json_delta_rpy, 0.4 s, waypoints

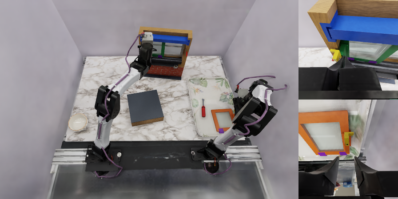R 205 -510 84, 1 -2 -100, 1 -100 2, 37. L 581 55 266, 99 2 -15, 2 -100 -1, 0. Camera -167 47 949, 50 -1 -87, -2 -100 0

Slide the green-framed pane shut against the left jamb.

{"right": {"position": {"x": 0.2, "y": 0.0, "z": -0.3}, "grip": 0.43}, "left": {"position": {"x": -0.7, "y": 21.6, "z": 17.5}, "rotation": {"roll": -1.2, "pitch": -2.5, "yaw": 1.2}}}
